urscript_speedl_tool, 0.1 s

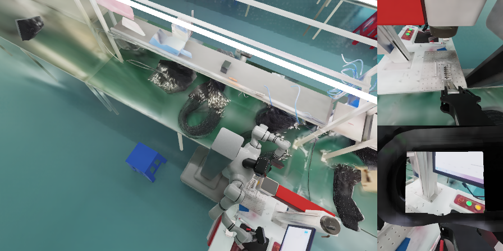R 566 1577 -237, 70 71 -8, 0 -10 -99, 66. L 657 1577 257, -28 84 -46, -85 0 52, 43. Camera 1696, 0 92 40, 100 0 0

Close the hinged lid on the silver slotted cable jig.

speedl(in_tool([-0.011, -0.024, -0.008, 0.11, -0.06, -0.27]), a=5) # right
rq_move(0) # right
speedl(in_tool([-0.021, -0.004, -0.008, 0.01, -0.02, 0.02]), a=5) # left
rq_move(116) # left
